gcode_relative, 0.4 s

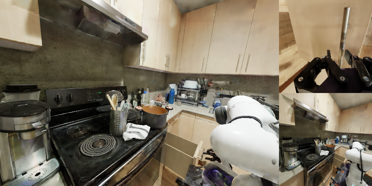R 643 98 293, 20 83 -51, 2 52 85, 42. Camera -376 149 967, 80 58 -17, 59 -80 6

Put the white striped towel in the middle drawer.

G91 G1 X0.3 Y0.2 Z-0.4 A0.0 B0.0 C0.0 S42.7
